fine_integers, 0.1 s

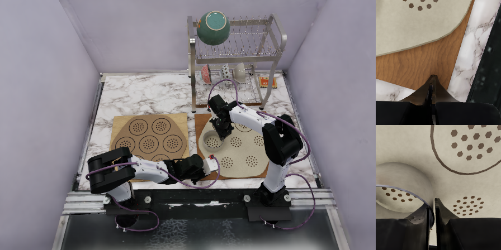R 293 -129 51, 17 4 -98, 44 -90 4, 5. L 112 -38 31, 23 -73 -65, -96 -30 0, 0. Camera -165 40 972, 50 0 -87, -1 -100 0
29256,-12883,5118,-30453,-7114,-2771,469,11207,-3788,3076,19895,-14673,9238,0

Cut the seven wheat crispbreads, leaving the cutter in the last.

28985,-13327,3091,-30859,-7099,-2340,0,10531,-1830,931,20572,-15181,8397,0
